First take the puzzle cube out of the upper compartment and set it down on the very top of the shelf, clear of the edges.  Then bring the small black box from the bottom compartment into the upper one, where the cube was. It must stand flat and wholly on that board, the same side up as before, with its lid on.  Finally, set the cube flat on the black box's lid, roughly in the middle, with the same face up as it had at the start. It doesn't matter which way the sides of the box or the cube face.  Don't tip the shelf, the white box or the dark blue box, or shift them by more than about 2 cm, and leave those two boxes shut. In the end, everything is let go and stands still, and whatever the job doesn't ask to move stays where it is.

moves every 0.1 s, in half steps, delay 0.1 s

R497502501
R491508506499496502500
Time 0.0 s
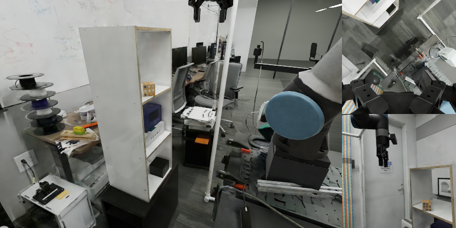C524 R532488407501600501594499535085

R482516514497490505500
R472526523495484509500
R463536529491478511500
R457544535492474514500
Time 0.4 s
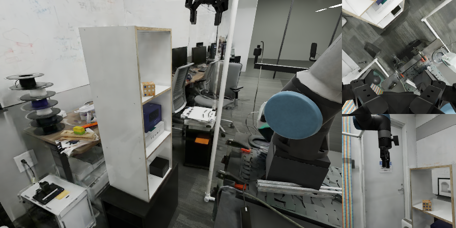C524 R528491410496600499590504543085

R451552540491470515500
R447558547493466519500
R444562552494462522500
R445566555494460525500
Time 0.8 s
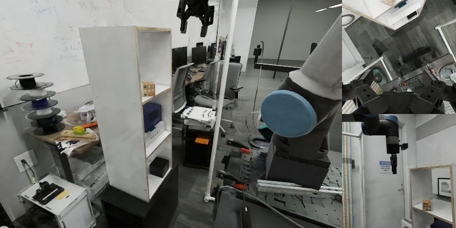C524 R518500419485599493578516561085

R445570558496460526500
R449572560499458528500
R450572561504456531500
R455572561505456534500
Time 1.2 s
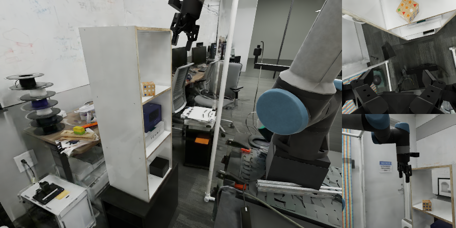C524 R508512430470595487555528579085

R459572562507458535500
R465570561511458535500
R470566557514460535500
R474564554517462534500
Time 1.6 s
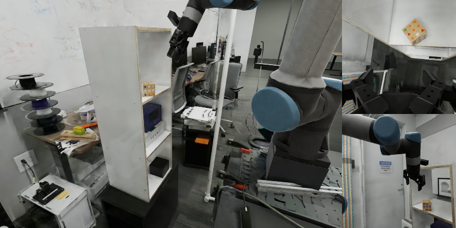C524 R500523442454587483524531592085

R478560550518464535500
R485556547521468534500
R489550540520470532500
R494546536521474527500
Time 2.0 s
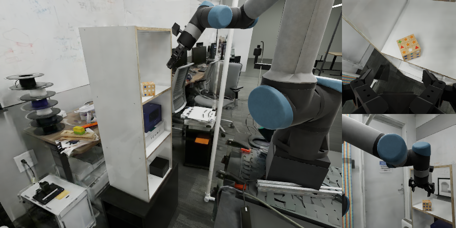C524 R497533451439578483498520598085

R495540530520476524500
R499536528519480523500
R501530522516484519500
R502526515514488516500
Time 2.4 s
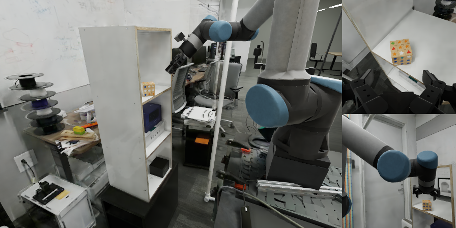C524 R496538457430570484483506598085

R502520508510492511500
R502514504505494508500
R503508499
R502506497
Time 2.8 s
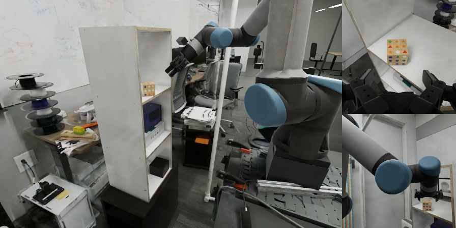C524 R496540459427567484478499598085

R502506497
R502506497
R502506497
R501504498
hold
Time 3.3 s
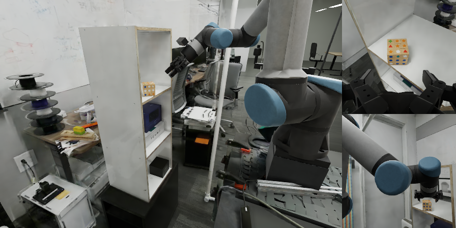C524 R496540458427567484478500598085

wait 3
R485510498
R447532495501496498500
R401562486501492498500
R372582475501490498500
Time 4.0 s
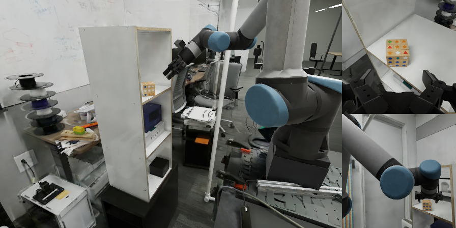C524 R488546457428567482476500597085

R375584463500490500500
R408560466500492500500
R455528482
R486504496
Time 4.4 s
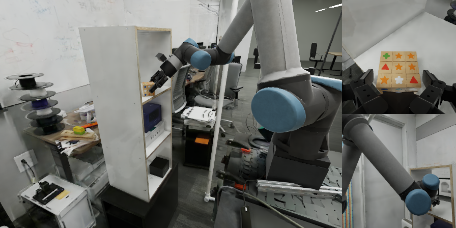C524 R471558451429567478472501596085

R496496502
R496496502
R496496502
R497498501
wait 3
R500498500500500500460
R500498500500500500460
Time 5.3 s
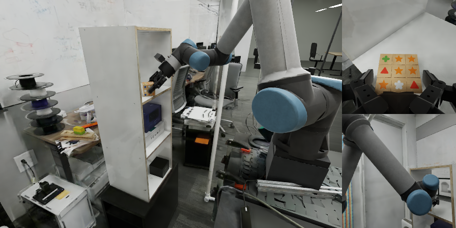C524 R470558452429567479471500596083

R499500502500500500460
R499498502502500501460
R500500500500500500460
R501500498500500500460
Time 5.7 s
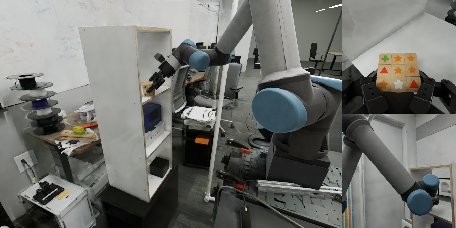C524 R470558452429567479471500596057

R501500498500500500460
hold
hold
hold
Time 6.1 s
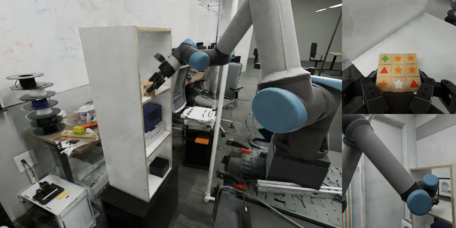C524 R470558452429567479471500596057

hold
R500488500
R500476500
R500478500
R499490502
hold
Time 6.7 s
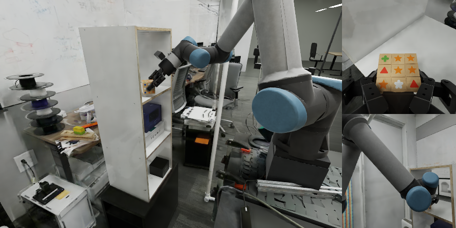C524 R470555452429567479471500596057

hold
R511478509497506501490
R542424524493522503490
R584362535487542506490
R618324533483554508490
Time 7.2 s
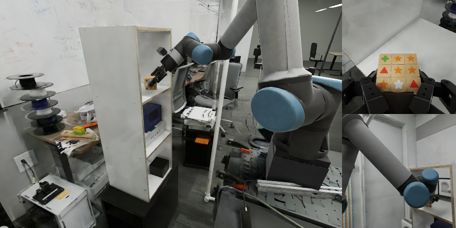C524 R477543455426565485483503598057

R628324521479558511490
R613354504482550510490
R578406496488536509490
R535460496495516504490
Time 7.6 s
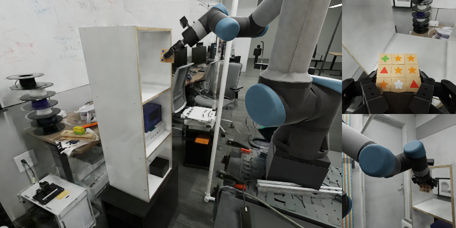C524 R497516457420560503514514598057

R510492499
hold
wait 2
R500458507504504498490
R500356512519516495490
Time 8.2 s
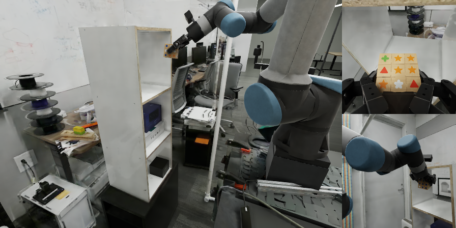C524 R498514457420560505516514598057

R504258505533528497490
R508264491531528500490
R506368487515516502490
R501460494504504500490
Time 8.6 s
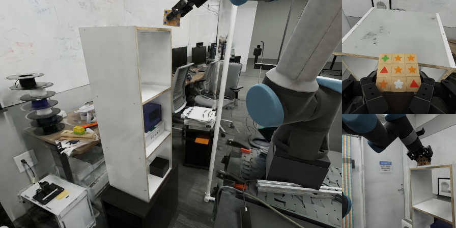C524 R499477457423558526531498595057

hold
hold
hold
hold
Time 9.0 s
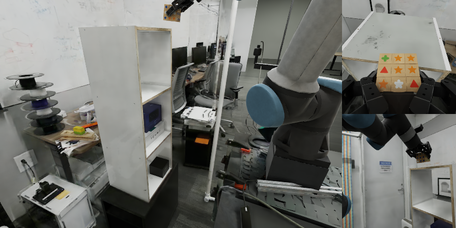C524 R499477457423558526531498595057

R483498508498502499490
R438500528494504494490
R379506547491506488490
R332518551492508486490
R326526538494510487490
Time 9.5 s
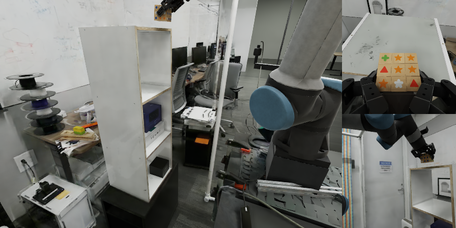C524 R482478463428564526534500594057

R365524520495508492490
R434514508
R482506503
hold
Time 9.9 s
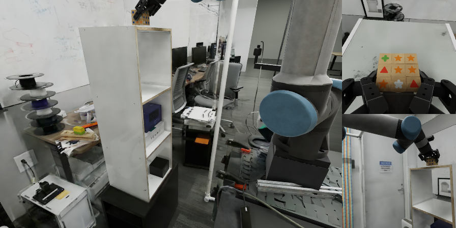C524 R465481466431567527537501593057

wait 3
R500504500
R500504500
R500506500
R500508500
R500508500
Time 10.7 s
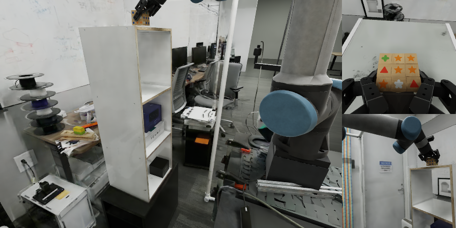C524 R465481466431567527537500593057

R500510500
R500510500
R500510500
R501508498
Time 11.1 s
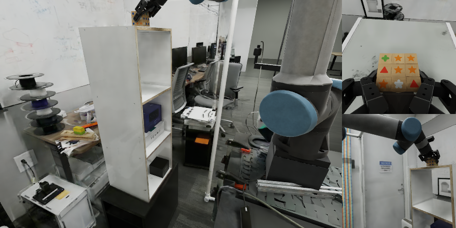C524 R465482466431567528537500593057

R501508498
R501506498
hold
hold
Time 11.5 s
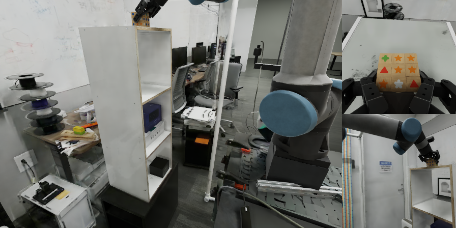C524 R465483466431567527537501593057

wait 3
R500500500500500500528
R500500500500500500528
R500500500500500500528
R500500500500500500520
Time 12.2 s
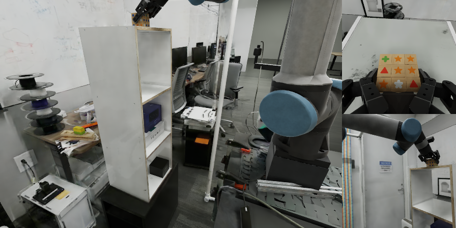C524 R465483466431567527537501593077

R500500500500500500508
hold
hold
R521496492
R575490471503504502500
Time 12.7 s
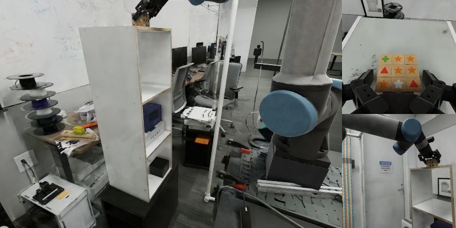C524 R465483465431567527537501593085

R633488441506510506500
R664496418506514509500
R650508414506512509500
R604514435506508506500
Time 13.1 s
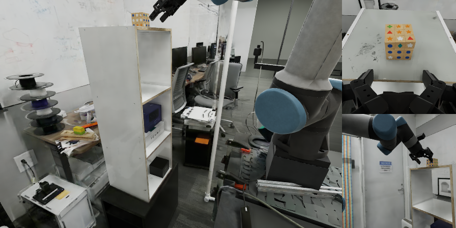C524 R491483453431563534544500590085

R548508468503504502500
R511500493
R502496501
R502496501
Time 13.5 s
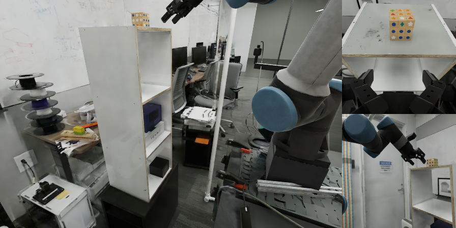C524 R497484449431562536545499589085

R502496501
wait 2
R499508506
R495534523503500495500
R492576547503500488500
R489620566505500480500
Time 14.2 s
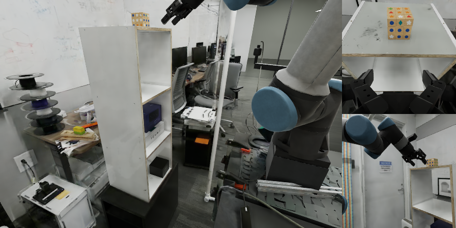C524 R496489452432564537545496589085

R491662575504500474500
R495696577507498469500
R502726569506496464500
R510744556506494459500
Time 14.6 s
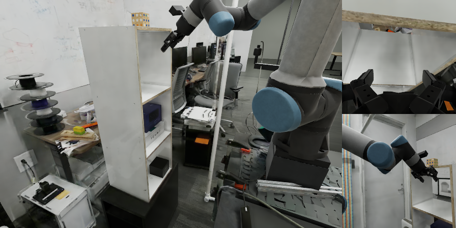C524 R495522467445573539543484589085

R522758537506494457500
R537760516507492455500
R551754494507490455500
R561740474504488455500
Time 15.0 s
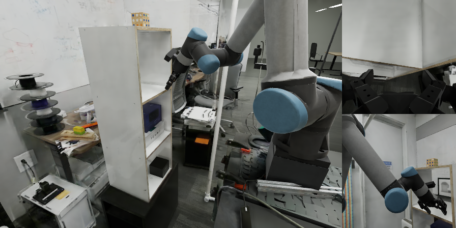C524 R501568472465584541532470590085

R567718459503488457500
R571692450501488461500
R569660446502490466500
R562626449502490471500
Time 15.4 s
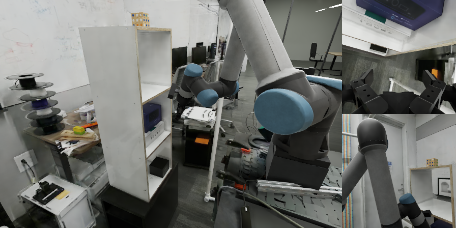C524 R513604464484590541517462591085

R549590455500492477500
R533554469500494486500
R515526483499498494500
R504508493
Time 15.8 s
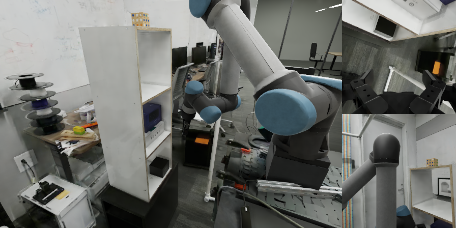C524 R520616459492591541510460591085

R500504496
R502502497
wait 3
R493510503501502503500
R476532516501506510500
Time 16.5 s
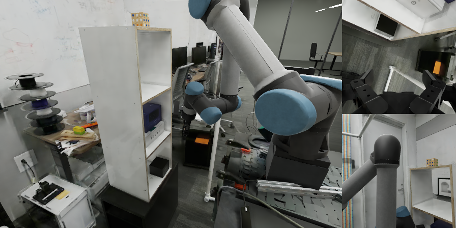C524 R520616459492591541510460591085

R449566532499514521500
R428602545496520533500
R415632546494524541500
R414656536492526547500
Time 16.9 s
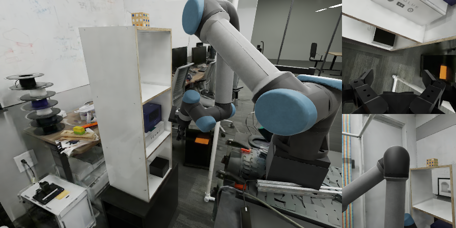C524 R509632466480589541527465590085

R420670523490526550500
R431676505488526549500
R446672485487524548500
R462658467487522544500
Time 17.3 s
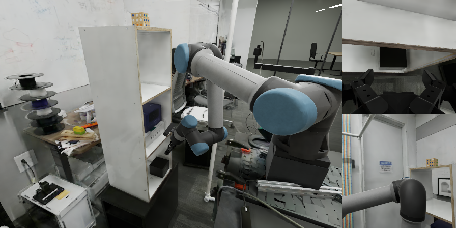C524 R495663467460582540549483585085

R476634459486516538500
R488600459489512529500
R495562471492506516500
R498528487497504508500
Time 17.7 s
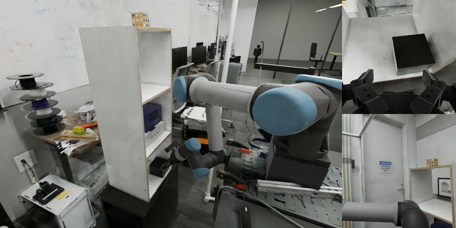C524 R492683460447576538558499581085

R499508497
hold
hold
hold
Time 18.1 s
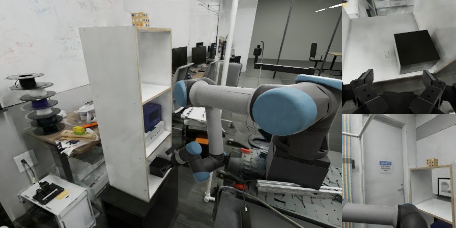C524 R492684460447576538559500581085

R495504509502500501500
R478510528506502506500
R456518553510502514500
R435522570515504521500
R425520579517504525500
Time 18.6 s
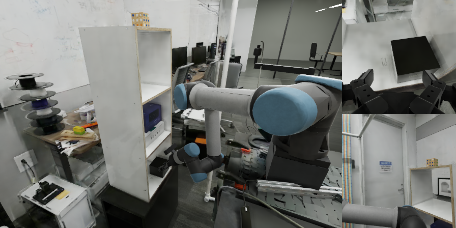C524 R485687468442569543560500580085

R425512576519504526500
R433506567519502523500
R446500549514502518500
R465498530509500512500
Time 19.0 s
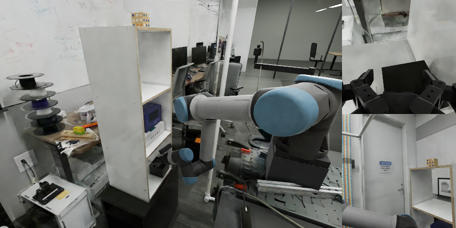C524 R473688481434554552562499579085

R484498511503500507500
R494500501
hold
hold
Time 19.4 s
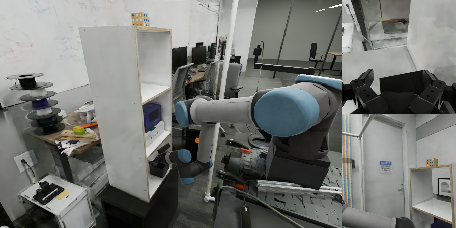C524 R471688482432552553562500579085

hold
R491504506500500500461
R482504514500500500461
R474506519498500499464
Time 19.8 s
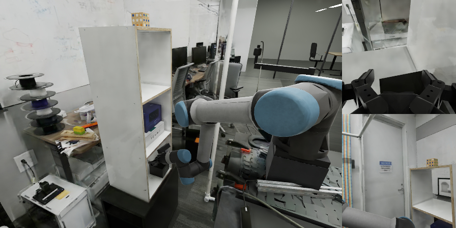C524 R469688484432552553562500579067

R474504519499500497479
R474504519499500497495
R474504519
R479504515
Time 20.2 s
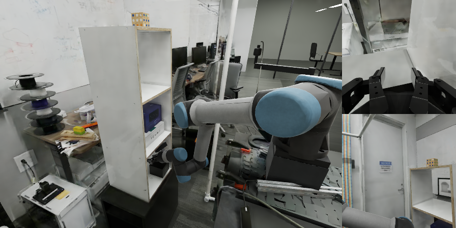C524 R465689487433553552562500579046

R484514511498500499500
R488524509497500498500
R489532507
R491526506498500496500
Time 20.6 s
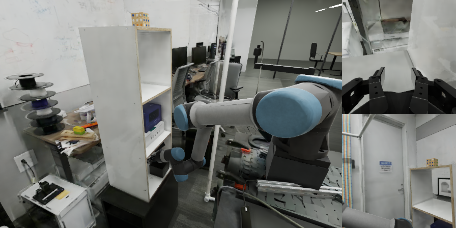C524 R462692489433554552562500579046

R504514493498494496500
R515506483497488493500
R524500477496484495500
R522498480499486494500
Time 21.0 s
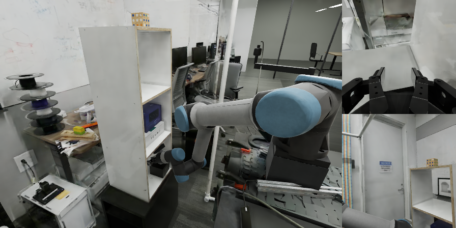C524 R464694487432557547557500582046

R523498481498486496500
R518498486498490496500
R519498488498490496500
R516498489498490496500
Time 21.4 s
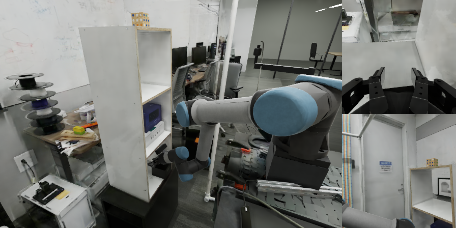C524 R467694483430559541551500586046

R516498489498490496500
R515498491498492496500
R515500491498492496500
R514498492498492496500
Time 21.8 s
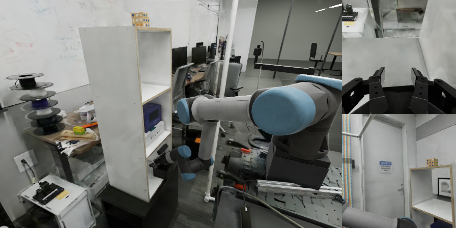C524 R470694481429561536545500589046

R511498493498494496500
R510498495499494497500
R509500496
R509498496498496499500
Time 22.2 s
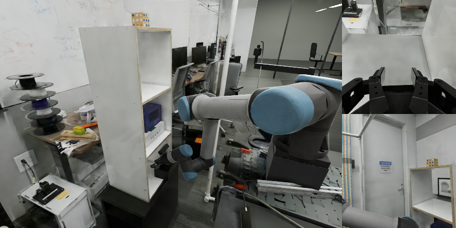C524 R472694479429562533541499591046

R509498496498496499500
R508498495
R506500499498498499500
R501488503500500500500
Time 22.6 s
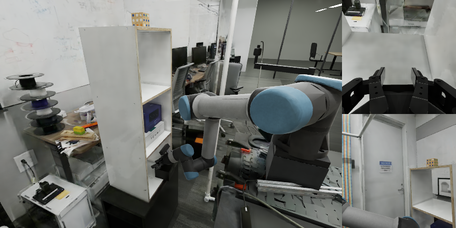C524 R473694478428562531540500592046

R498474503501500503500
R498476503
R500486504
R500494507
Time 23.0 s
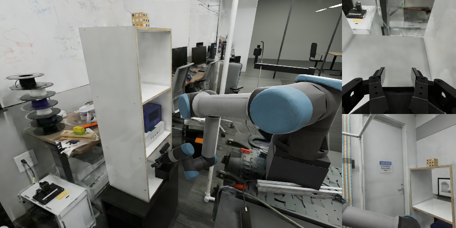C524 R473692478428562531539500592046

R499494506
R500494504
R500494504
R500496504
R498498503
hold
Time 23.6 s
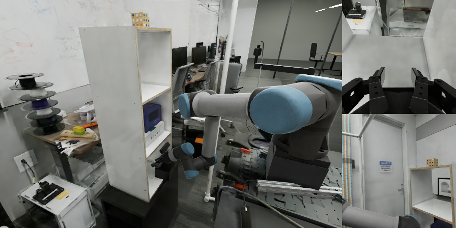C524 R472691478428562531540500592046

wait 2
R500490500500500500539
R500482500500500500539
R500484500500500500537
R500492500500500500524
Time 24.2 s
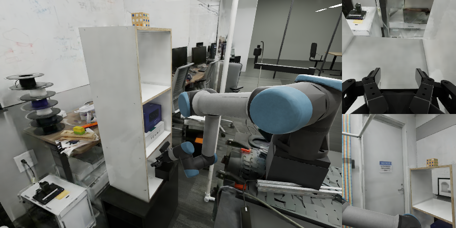C524 R472689478428562531540500592074

R500500500500500500511
hold
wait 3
R508502495498500496500
R527502486495502490500
